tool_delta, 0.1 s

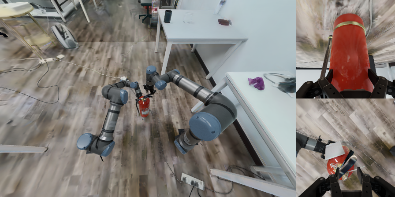R 37 768 527, 0 100 0, 78 0 -63, 50. L -38 1094 556, 34 50 -80, 92 0 39, 88. Camera 1287, 3 86 52, 100 -3 0

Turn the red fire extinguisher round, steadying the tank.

R500499523500500501500 L500500500500500500500
